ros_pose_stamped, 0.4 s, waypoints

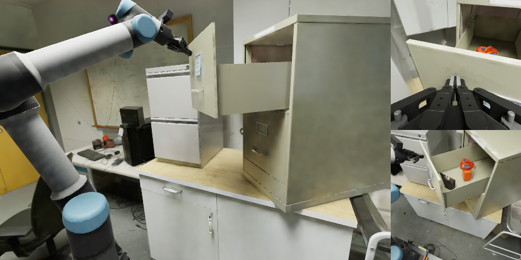R 513 -50 704, 79 -38 -48, -43 -90 1, 1. Camera -228 -553 563, 81 53 -23, 54 -84 -6
pose: {position: {x: 0.5125, y: -0.0501, z: 0.7037}, orientation: {x: 0.839, y: -0.186, z: 0.498, w: 0.115}}
gripper: {position: 0.0013}

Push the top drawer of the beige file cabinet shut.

pose: {position: {x: 0.5322, y: -0.0660, z: 0.7057}, orientation: {x: 0.837, y: -0.186, z: 0.501, w: 0.113}}
gripper: {position: 0.0000}
